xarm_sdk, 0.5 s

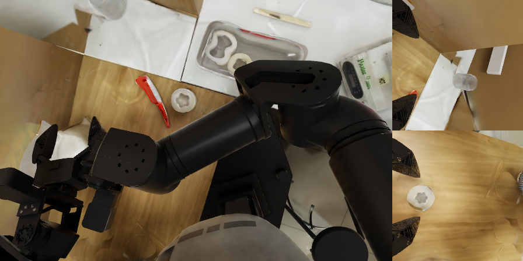R 176 182 74, -34 24 -91, 57 82 0, 68. L 367 221 197, 79 -13 -60, -17 -99 -1, 92. Camera 281 -103 700, -6 15 -99, -35 -93 -12
right.set_servo_cartesian([176.2, 182.3, 74.4, 179.7, -24.3, 145.2])
right.set_gripper_position(625)
left.set_servo_cartesian([367.0, 221.2, 197.4, -179.4, -52.9, -10.1])
left.set_gripper_position(850)

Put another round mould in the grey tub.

right.set_servo_cartesian([174.6, 185.4, 73.2, 179.6, -25.0, 145.2])
right.set_gripper_position(622)
